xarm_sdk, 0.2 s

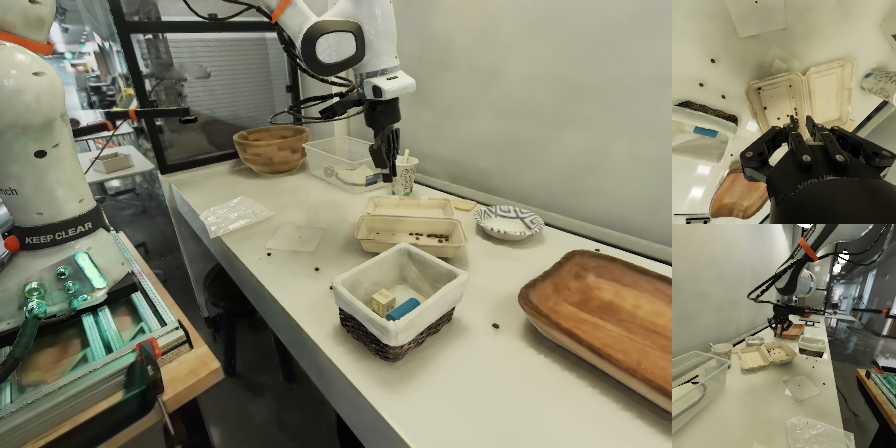R 568 -240 163, 13 -7 -99, 92 38 9, 26. Camera 19 -688 405, 58 68 -46, 74 -67 -5
arm.set_servo_cartesian([568.4, -239.9, 162.9, 174.9, 6.7, 112.1])
arm.set_gripper_position(253)

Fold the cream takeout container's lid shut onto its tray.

arm.set_servo_cartesian([605.6, -206.5, 159.0, 175.3, 8.6, 114.7])
arm.set_gripper_position(257)
